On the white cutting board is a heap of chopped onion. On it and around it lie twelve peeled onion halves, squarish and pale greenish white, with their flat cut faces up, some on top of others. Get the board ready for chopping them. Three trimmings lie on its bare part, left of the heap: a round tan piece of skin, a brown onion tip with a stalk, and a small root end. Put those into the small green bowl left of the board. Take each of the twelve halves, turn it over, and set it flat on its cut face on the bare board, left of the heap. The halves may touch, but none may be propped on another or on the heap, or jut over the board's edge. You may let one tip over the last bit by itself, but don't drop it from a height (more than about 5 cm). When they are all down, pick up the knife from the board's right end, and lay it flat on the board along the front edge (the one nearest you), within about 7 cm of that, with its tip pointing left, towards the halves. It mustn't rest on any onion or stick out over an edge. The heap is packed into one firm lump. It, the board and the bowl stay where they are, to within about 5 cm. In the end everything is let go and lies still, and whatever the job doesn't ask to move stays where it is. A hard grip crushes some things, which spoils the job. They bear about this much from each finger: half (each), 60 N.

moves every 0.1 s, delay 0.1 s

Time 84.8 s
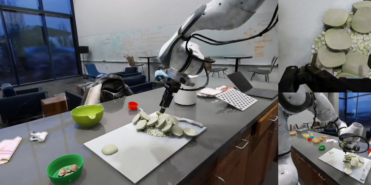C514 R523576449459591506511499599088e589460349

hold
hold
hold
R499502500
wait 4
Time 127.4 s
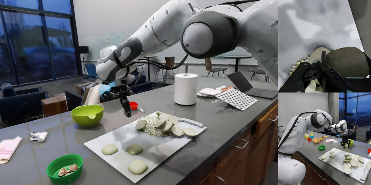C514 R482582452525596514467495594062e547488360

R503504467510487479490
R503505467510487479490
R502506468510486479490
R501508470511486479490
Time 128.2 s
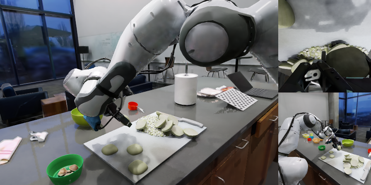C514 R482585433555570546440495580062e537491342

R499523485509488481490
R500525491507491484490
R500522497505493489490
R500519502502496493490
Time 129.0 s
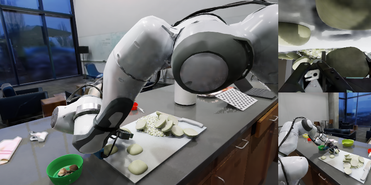C514 R483595428562552559431500573062e531499335

R494514502
R493514503
R493514503
R493513502
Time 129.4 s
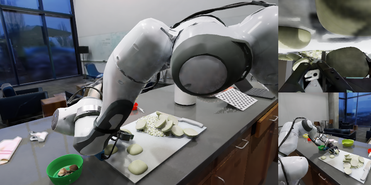C514 R484597428562552559432500573062e530500335

R492511502
R492510502498498501515
R492509502498498501515
R492509502498498501515
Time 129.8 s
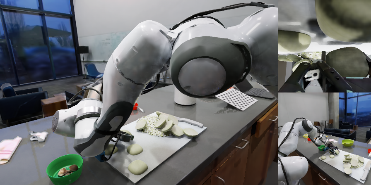C514 R484597428562552559431499573069e530500335

R493509502498498501507
R493509502
R494509502
R496507501
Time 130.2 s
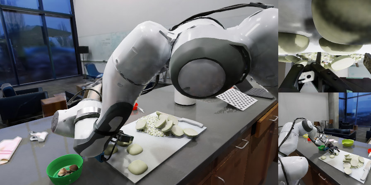C514 R483598429561552560431499572077e530501336

R498505501
R499502500
hold
hold
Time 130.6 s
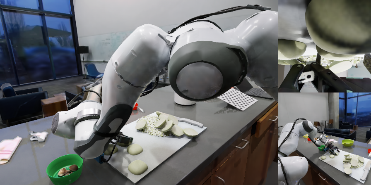C514 R482600429561553560430499572077e529502336

hold
R500499498
R501499498
R501499498
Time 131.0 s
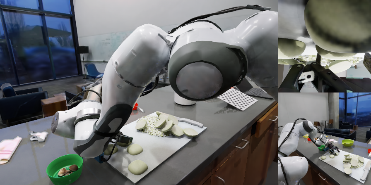C514 R482599429561553560430500571077e530502336

R501499498
R501499498
R501499498
R501499498
R501499498
R501499498
R501499499
R501499499
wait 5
R506480498499502501500
R510460497499503503500
R527451497497506507512
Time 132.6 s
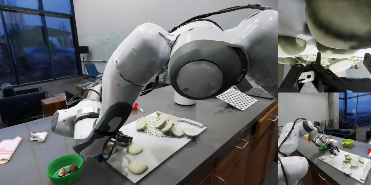C514 R482596429561553558431500572077e532498336

R543449497496508511512
R555461496495509511510
R559475494495508512500
R556487493496507512500
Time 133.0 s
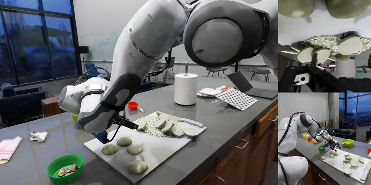C514 R493582430561561551437498578088e541485337

R554495493497507512500
R553498493497507512500
R551499494498507512500
R551499496499507513500
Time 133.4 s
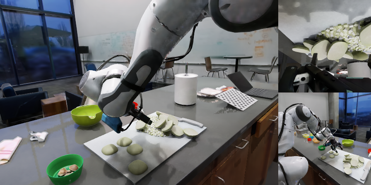C514 R508579429559568543443497582088e553474338

R551498497499507513500
R551497499499507513500
R552497500500507512500
R552497500500507512500
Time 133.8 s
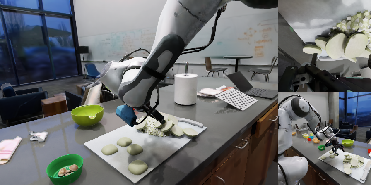C514 R523579429555575535450496587088e565466340

R551498500500507512500
R550499500500507512500
R549499500501507512500
R546499500501507512500
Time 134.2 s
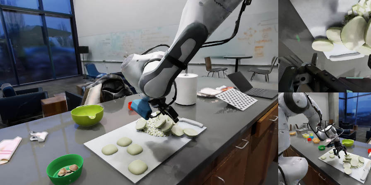C514 R538578429551581529457495590088e579460341

R534499500502505510500
R528499500502504509500
R524500501502504508500
R522501502502504507500
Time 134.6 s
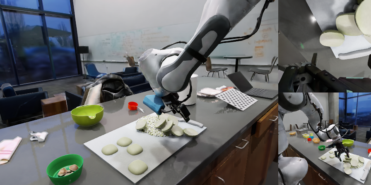C514 R548578428546585524462494592088e590458342

R520501504503504506500
R518500505503503505500
R515500505503503504500
R513500505503503504500
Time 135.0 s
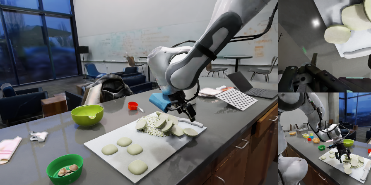C514 R553578428544587522464494593088e597457341

R512500506503503504500
R512501506503503504500
R512501507503503504500
R509501507504502503500
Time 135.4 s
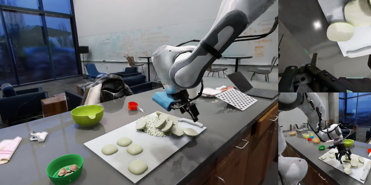C514 R556578428542588520466494594088e600457341

R506500507504501502500
R504500506504501502500
R503500506504501502500
R503500507504501501500
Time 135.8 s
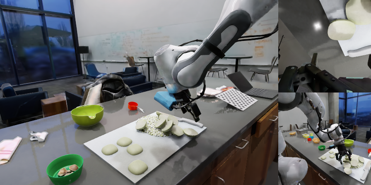C514 R557578428541589521466494594088e601456341

R503501507504502501500
R502501506503502501500
R502501504
R501500502
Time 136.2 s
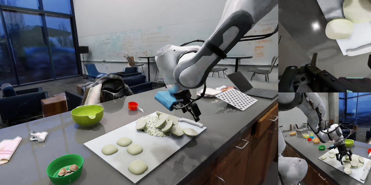C514 R558578429541589523467491594088e602456341

hold
hold
hold
hold
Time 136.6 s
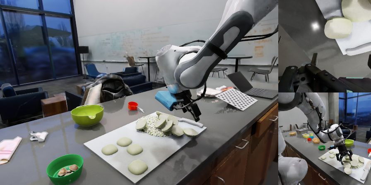C514 R558578429541588523468490594088e601457341

R500509501502500493493
R502519503504500486493
R504528504505500480494
R504534506506500476500
R504536509505501479500
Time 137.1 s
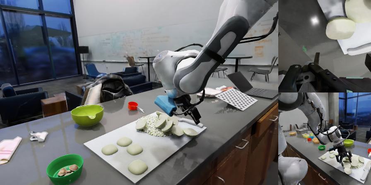C514 R559584428549583526466491594081e594458342

R503534513505501483500
R503532516504501489500
R503531516502500493500
R502526514501500496500
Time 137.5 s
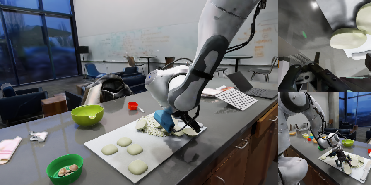C514 R561593430559576529466491593081e579461344

R502521512501501497500
R501515511
R500512509
R499509508
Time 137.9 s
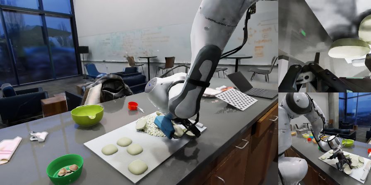C514 R562598431560575530465491593081e573463345

R498507506
R498506506
R498505505
R498505505
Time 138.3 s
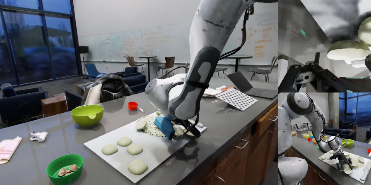C514 R562599432560574530465490593081e571464346

R498505505
R498505504499501499467
R499504503499500499467
R499503501499500499470
R500501500499500500480
